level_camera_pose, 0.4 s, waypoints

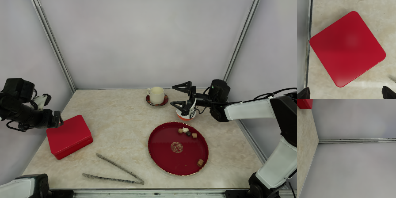R 117 414 516, -97 0 25, 0 -100 0, 90. L -418 459 391, -4 88 47, 100 0 8, 90. Camera 666, 0 64 77, 100 1 0
R529604379403500525500400500090 L396615348496588547600500508090

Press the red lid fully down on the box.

R529604379403500525499400500090 L396616346496589545600500508090
